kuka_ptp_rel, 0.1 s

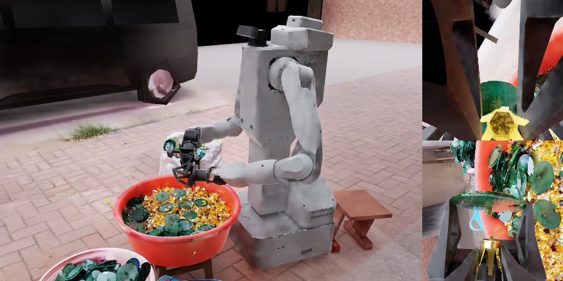R joints -1 -23 30 110 -113 -29 -38, 480 38 328, 41 77 -50, -21 -45 -87, 22. L joints 17 45 -65 -102 -15 13 -32, 524 52 312, 88 -47 -1, -25 -44 -86, 76. Camera 934 1631 1078, -33 -88 -34, -94 35 0

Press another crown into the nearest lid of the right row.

R: PTP_REL {A1 -0.24, A2 0.15, A3 0.23, A4 -0.17, A5 -0.01, A6 0.05, A7 -0.02}
R: GRIP(14.9)
L: GRIP(36.2)
